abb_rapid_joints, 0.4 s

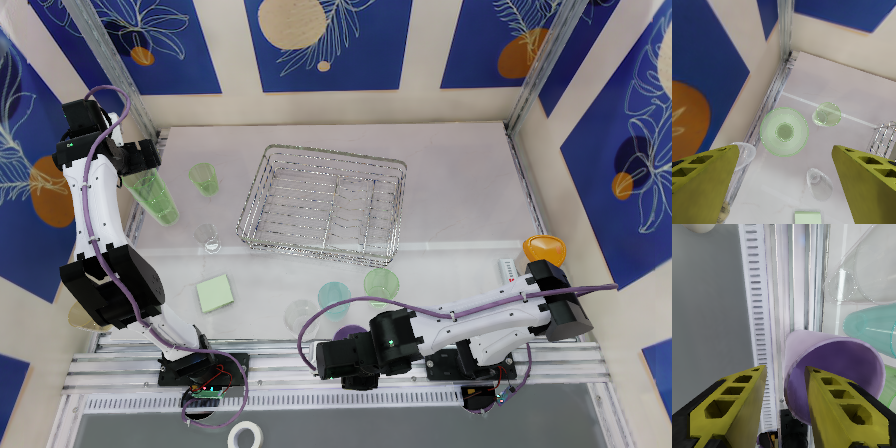R joints 99 79 61 -58 7 11, -23 -28 120, 8 24 -97, 100 -4 7, 36. L joints 22 94 97 -55 1 2, 399 464 266, 58 23 -78, 36 -93 0, 92. Camera -191 -7 950, 52 0 -85, -2 -100 -1
T_ROB_R: MoveAbsJ [99.5,79.3,60.9,-58.4,6.9,11.1], vmax, fine, tool0;
T_ROB_R: g_MoveTo 36.4;
T_ROB_L: MoveAbsJ [22.3,93.9,97.4,-54.6,0.8,1.8], vmax, fine, tool0;
T_ROB_L: g_MoveTo 91.8;

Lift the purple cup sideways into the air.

T_ROB_R: g_MoveTo 0.0;
T_ROB_L: MoveAbsJ [22.3,93.0,96.7,-56.1,4.1,0.3], vmax, fine, tool0;
T_ROB_L: g_MoveTo 93.0;
